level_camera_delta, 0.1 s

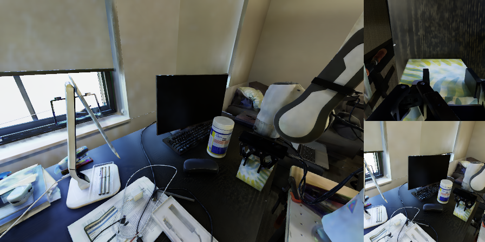R 326 408 428, 1 100 -1, -75 2 66, 51. Camera 515, 4 45 89, 100 -8 0

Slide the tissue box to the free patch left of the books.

R531497524501487501501
